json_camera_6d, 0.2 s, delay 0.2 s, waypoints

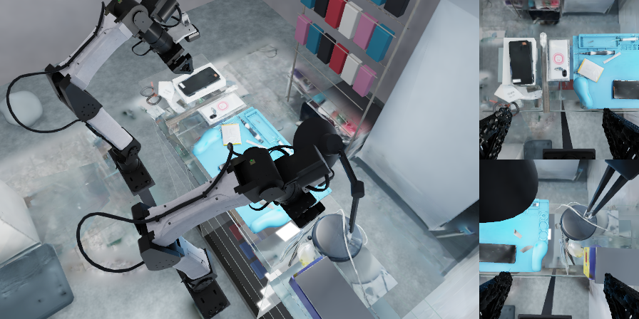R 137 88 810, 40 23 89, 56 71 -44, 94. L -172 -295 1054, 38 25 89, 55 71 -44, 94. Camera 1038, 0 -53 -85
{"right": {"position": [0.137, 0.088, 0.810], "rotation": [0.727, -0.669, -0.154, 0.557, 0.706, -0.437], "gripper": 0.094}, "left": {"position": [-0.172, -0.295, 1.054], "rotation": [0.744, -0.655, -0.135, 0.547, 0.713, -0.439], "gripper": 0.094}}

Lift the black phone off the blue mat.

{"right": {"position": [0.137, 0.088, 0.810], "rotation": [0.727, -0.669, -0.154, 0.557, 0.706, -0.437], "gripper": 0.094}, "left": {"position": [-0.151, -0.254, 1.063], "rotation": [0.850, -0.493, -0.186, 0.364, 0.805, -0.469], "gripper": 0.094}}
